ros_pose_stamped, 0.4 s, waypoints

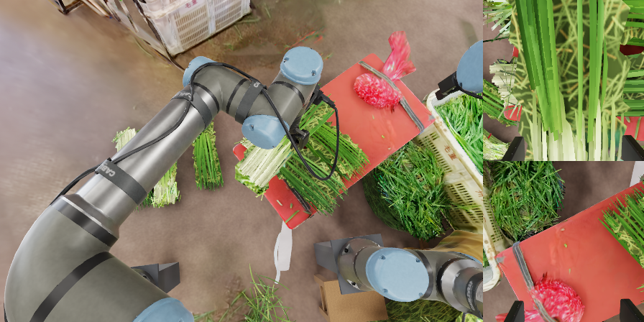R 406 -575 712, 0 1 -100, -4 100 1, 87. L 394 -148 589, -10 1 -100, -76 -65 7, 88. Camera 148 -20 1329, 25 -1 -97, -13 -99 -2
right_pose: {position: {x: 0.4059, y: -0.5746, z: 0.7118}, orientation: {x: -0.020, y: 1.000, z: 0.004, w: 0.002}}
right_gripper: {position: 0.0873}
left_pose: {position: {x: 0.3940, y: -0.1484, z: 0.5885}, orientation: {x: 0.907, y: -0.419, z: -0.045, w: 0.015}}
left_gripper: {position: 0.0876}

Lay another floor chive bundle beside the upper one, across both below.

right_pose: {position: {x: 0.4058, y: -0.5747, z: 0.7119}, orientation: {x: -0.021, y: 1.000, z: 0.004, w: 0.002}}
left_pose: {position: {x: 0.3999, y: -0.0457, z: 0.6101}, orientation: {x: 0.906, y: -0.418, z: -0.072, w: 0.004}}
